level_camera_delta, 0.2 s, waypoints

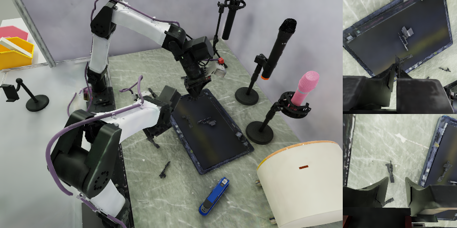R -55 673 439, -25 85 47, 82 -8 57, 44. L 107 626 576, 48 84 -25, -8 -24 -97, 9. Camera 741, 1 79 61, 100 -1 0

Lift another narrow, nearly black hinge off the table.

R487523488490496506500 L493529516531552502491
